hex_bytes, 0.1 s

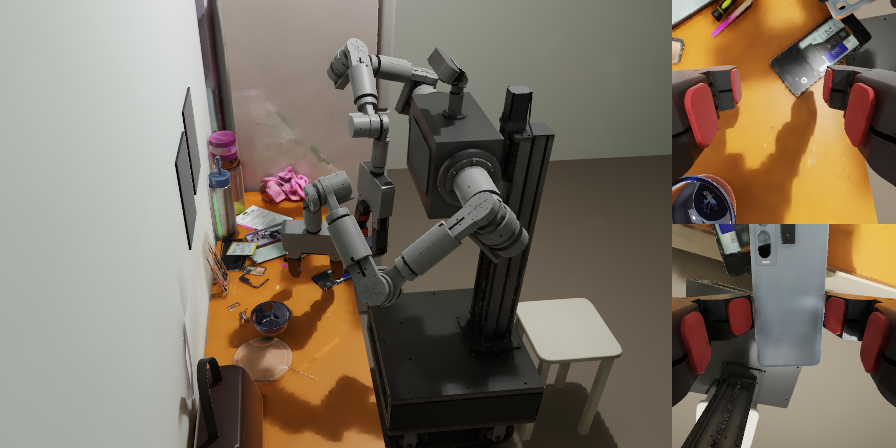R 108 1230 1659, -7 100 1, -35 -3 94, 59. L -59 1199 1493, 1 89 46, 99 5 -10, 106. Camera 1273, 0 56 83, 100 0 0

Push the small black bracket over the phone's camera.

8217CA7FE8027F47BF8C780080080080080080000C
